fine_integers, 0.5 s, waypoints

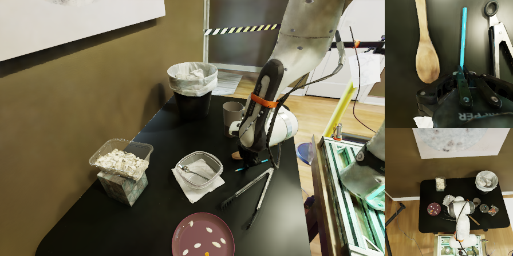R 375 -22 15, 0 0 -100, -70 71 0, 6. Camera 364 560 628, 33 -73 -60, -92 -39 -3
37500,-2198,1490,11910,-29037,-55,621

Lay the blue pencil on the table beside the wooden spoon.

37487,-2156,1590,11979,-29013,-27,4623
